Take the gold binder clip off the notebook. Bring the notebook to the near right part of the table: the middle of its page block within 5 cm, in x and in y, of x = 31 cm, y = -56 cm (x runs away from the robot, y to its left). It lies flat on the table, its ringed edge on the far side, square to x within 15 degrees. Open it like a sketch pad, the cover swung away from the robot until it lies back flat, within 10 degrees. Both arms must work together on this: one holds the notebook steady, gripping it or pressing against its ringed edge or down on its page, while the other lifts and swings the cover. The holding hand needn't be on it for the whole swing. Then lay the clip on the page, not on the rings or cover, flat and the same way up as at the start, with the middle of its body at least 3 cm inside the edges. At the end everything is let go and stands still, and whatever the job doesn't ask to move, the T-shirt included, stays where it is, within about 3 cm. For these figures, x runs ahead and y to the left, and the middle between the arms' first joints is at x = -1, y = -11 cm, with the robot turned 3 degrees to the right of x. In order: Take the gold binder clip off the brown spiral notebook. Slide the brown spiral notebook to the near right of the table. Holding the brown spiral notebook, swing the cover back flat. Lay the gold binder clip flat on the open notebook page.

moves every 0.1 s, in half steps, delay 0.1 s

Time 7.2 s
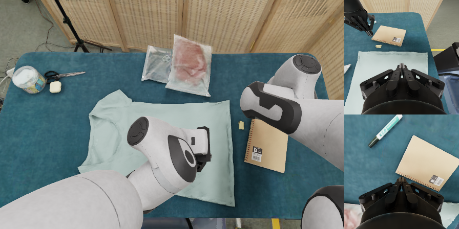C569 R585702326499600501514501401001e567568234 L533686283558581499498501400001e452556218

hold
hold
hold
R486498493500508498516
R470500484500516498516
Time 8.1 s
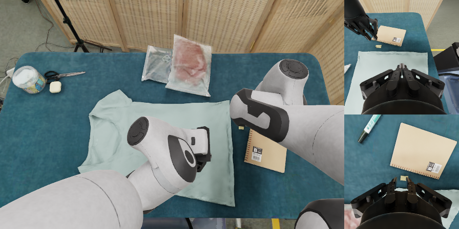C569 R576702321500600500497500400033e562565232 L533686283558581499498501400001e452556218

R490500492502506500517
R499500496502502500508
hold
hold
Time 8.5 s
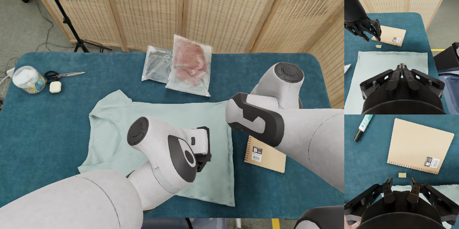C569 R574701320500600500493500400054e561564231 L533686283558581499498501400001e451556218

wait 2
R500504500500500510500 L490498500
R502506500501500522500 L480496500
R504512499502502538500 L467494499
R506514501504502546500 L463492498
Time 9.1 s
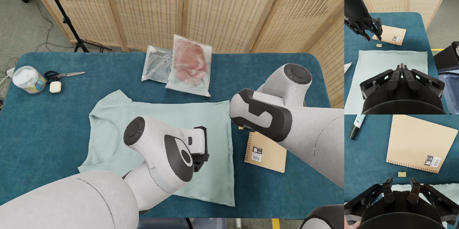C569 R574702319490599501492500400054e564565231 L530686283558581499498501400001e450555217

R500514502506500554500 L456492497
R500512502506500556500 L451490499
R500512502506502556500 L444490498
R500514502506502554500 L442490497
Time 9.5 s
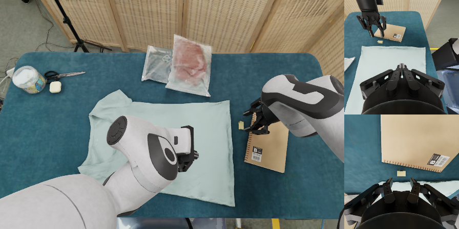C569 R575705318454589504491500400054e578570232 L520684283559581500498501400001e446553213

R499514504504500546500 L448490497
R499512506505500540500 L454492498
R495516507503500524500 L465494498
R491524504503502512500 L469496497
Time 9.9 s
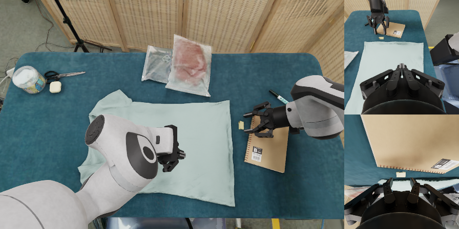C569 R575709318429570507490499400054e591580234 L510682282559581499498501400001e441550209

R491522504501500504494 L477494499
R495516505500500502494 L482496500
R503506503500500500460 L492498500
R502502502502500500460
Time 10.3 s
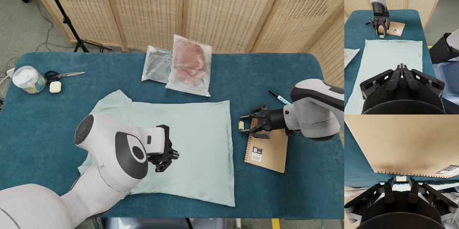C569 R574713319426567507490499401046e594584236 L505681282559581499498501400001e439550207

R498498500502500500460
R498500500500500500464
R498500498500500500471
R498500500500500500471
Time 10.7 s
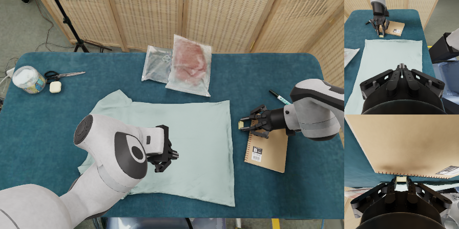C569 R574713319427568507490500400029e594584236 L505681282559581499498501400001e438550207

R498500500500500500471
hold
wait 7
R500480502
R501460504
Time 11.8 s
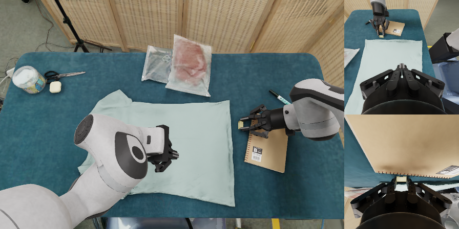C569 R574712319427568507490500401029e593583236 L505681282558581499498501400001e438550207

R501444506
R501446506
R500474500
R500494498
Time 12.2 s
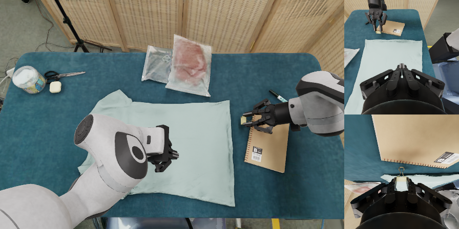C569 R574703321427568508490500401029e591579233 L505681282558581499498501400001e438550207

R499504496
hold
hold
hold
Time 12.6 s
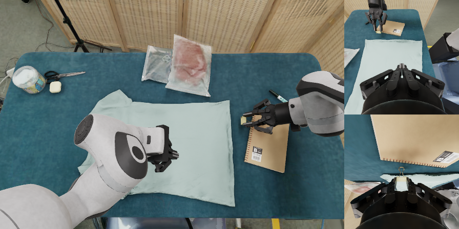C569 R574703320427568507490500401029e590578233 L505681282558581499498501400001e438550207

R502500508499500486490
R501502514498500472490
R495502526495500450490
R494506528493500440490
R501508531493500432490
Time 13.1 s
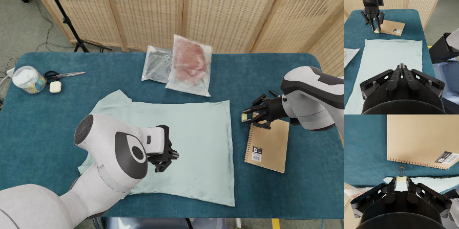C569 R575703325446584506490501400029e582574234 L505681282558581499498501400001e438550207

R504510528491502432490
R509510531493502430490
R507506533493500430490
R508506535493502430490
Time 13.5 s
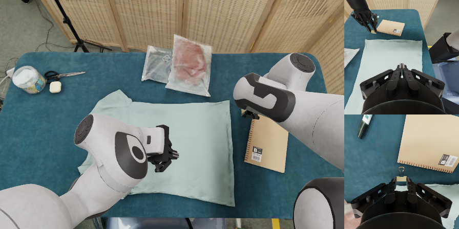C569 R575705331493600501491501400029e564571238 L505681282558581499498501400001e438550207

R512506536493502430490
R512504536492502428490
R511500539494502428490
R507500539495500431490
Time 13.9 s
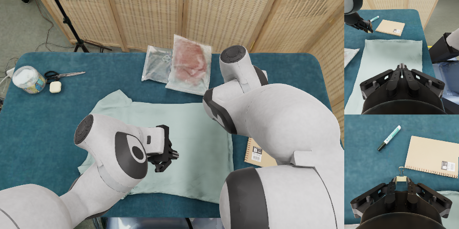C569 R576706338543590496491500400029e544579245 L505681282558581499498501400001e438550207

R506502538494500436490
R509510531495502448490
R506514527497502460490
R505522515500500482490
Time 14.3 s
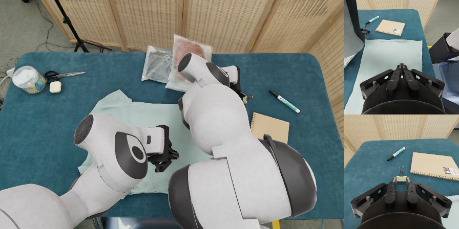C569 R576708344576564492490499400029e528595252 L505681282558581499498501400001e438550207

R506524507501500494490
R502516502
R500514502
R497508503
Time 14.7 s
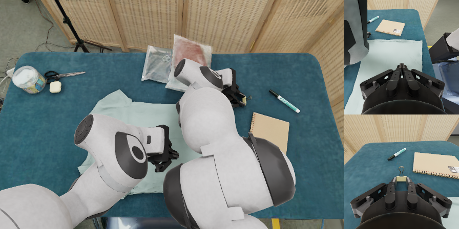C569 R577712345580559492490500400029e526602254 L505681282558581499498501400001e438550207

hold
hold
hold
R498502502500500502523
